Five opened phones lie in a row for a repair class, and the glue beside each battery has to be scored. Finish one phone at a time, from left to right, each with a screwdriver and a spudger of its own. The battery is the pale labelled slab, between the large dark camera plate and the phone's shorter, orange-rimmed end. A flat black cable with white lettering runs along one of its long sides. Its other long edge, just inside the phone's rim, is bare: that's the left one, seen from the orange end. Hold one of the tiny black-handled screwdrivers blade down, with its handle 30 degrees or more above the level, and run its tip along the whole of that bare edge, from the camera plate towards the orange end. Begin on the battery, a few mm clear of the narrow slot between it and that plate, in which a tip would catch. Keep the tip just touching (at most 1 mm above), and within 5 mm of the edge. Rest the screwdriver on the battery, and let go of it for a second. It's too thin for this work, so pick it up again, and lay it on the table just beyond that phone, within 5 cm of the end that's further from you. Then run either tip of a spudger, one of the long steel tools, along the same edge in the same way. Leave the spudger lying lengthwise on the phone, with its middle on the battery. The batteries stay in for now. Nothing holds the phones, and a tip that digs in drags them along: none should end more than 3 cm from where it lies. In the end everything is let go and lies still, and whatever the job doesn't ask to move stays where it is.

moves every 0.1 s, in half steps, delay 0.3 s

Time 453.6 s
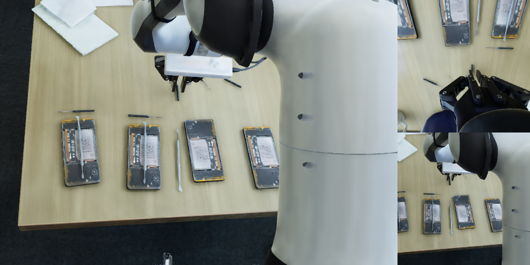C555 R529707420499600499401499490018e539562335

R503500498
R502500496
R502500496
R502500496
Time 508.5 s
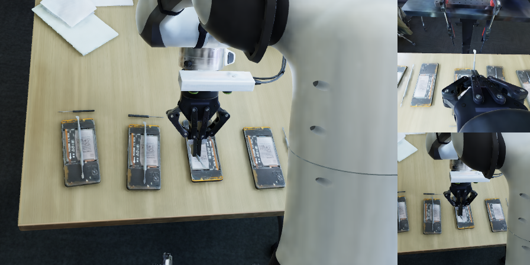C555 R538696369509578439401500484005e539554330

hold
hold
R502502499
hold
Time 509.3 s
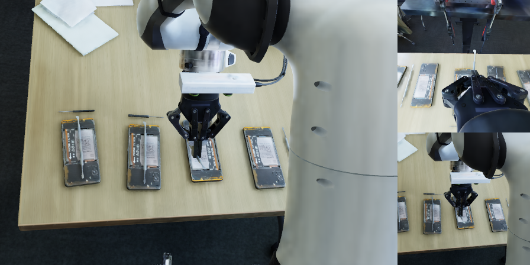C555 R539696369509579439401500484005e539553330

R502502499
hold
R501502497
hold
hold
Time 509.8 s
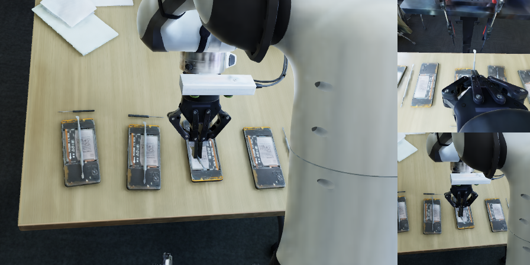C555 R539697369510580440401500484005e539553330

R499504498
hold
R499504498
hold
R500500500
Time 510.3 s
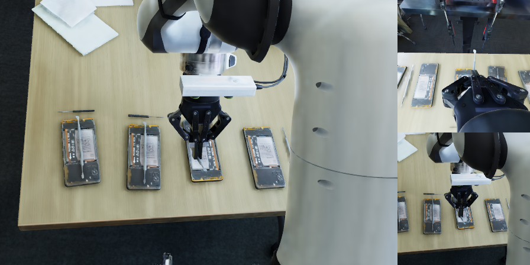C555 R539697368510580440401500484005e539553329

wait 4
R501500497
hold
R499500496
R499500496
R499500496
R499500496
R499500496
R499500496
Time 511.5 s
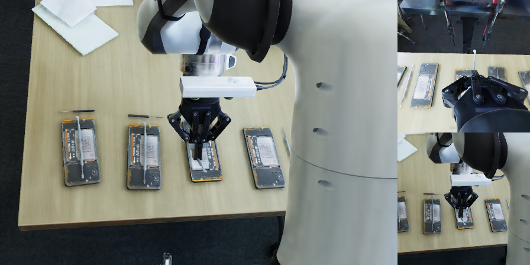C555 R539697368510580440401500484005e539552329

R499500496
R499500496
R499500496
R499500496
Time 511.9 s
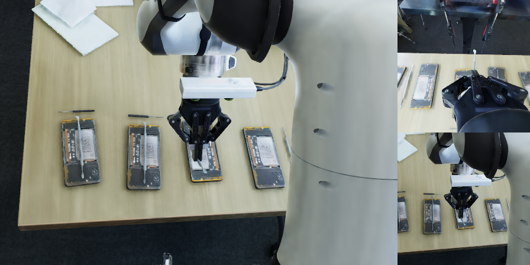C555 R539697367510580440401500484005e539552329

R499500496
R499500496
R499500496
R499500496
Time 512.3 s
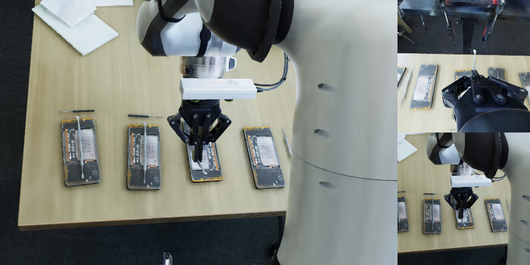C555 R539697367510580440401500484005e539552329

R499500496
R499500496
R499500496
R499500496
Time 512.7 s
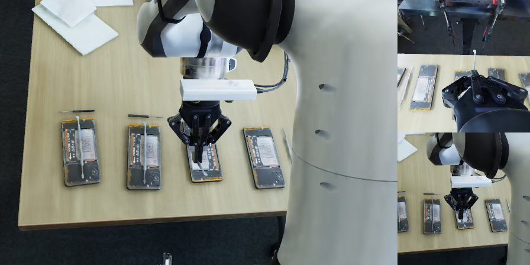C555 R539697366510580440401500484005e539551329

R499500496
R499500496
R499500496
hold
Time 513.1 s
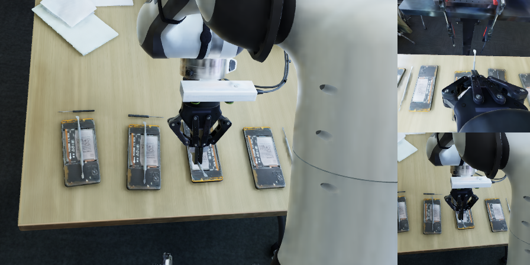C555 R539697366510580440401500484005e539551328

R499500496
hold
R499500496
hold
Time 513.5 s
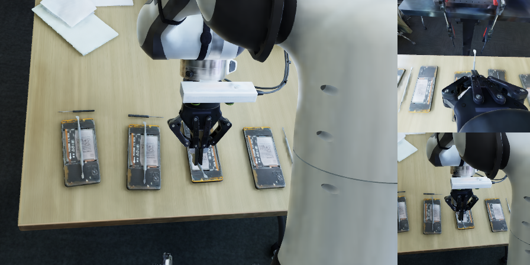C555 R539697365510580440401500483005e539551328

hold
hold
hold
hold
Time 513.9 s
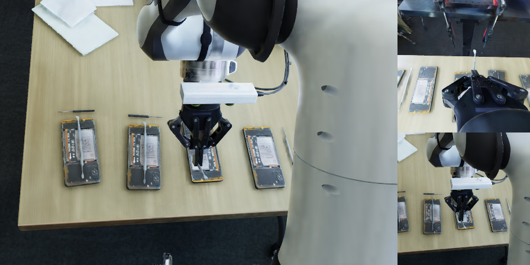C555 R539697364510580440401500483005e539551328

hold
R499498498
hold
R499500496
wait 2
R499500496
hold
R499498496
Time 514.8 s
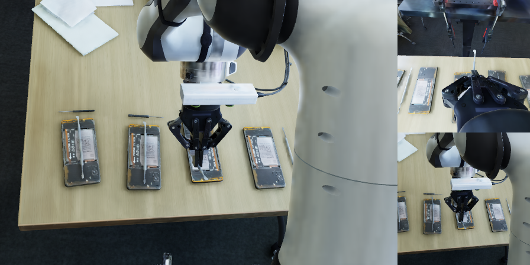C555 R539697364510580440401500483005e539550328

R499498496
hold
R501500497
R501500497
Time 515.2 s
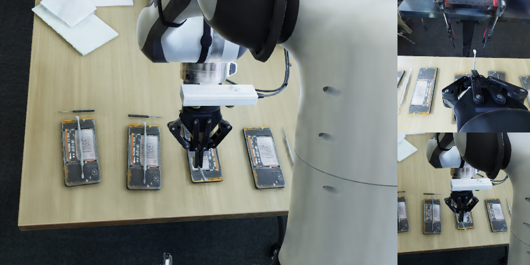C555 R539697363510580440401500483005e539550328

R499500496
hold
R499500496
hold
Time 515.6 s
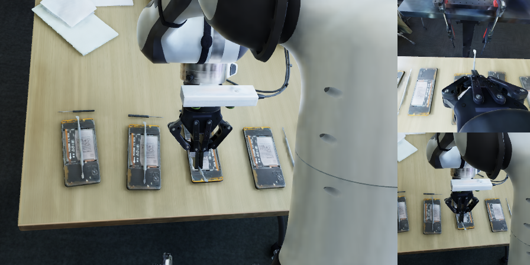C555 R540697363510580440401500483005e539550327

R501500497
R501500497
R499500496
hold
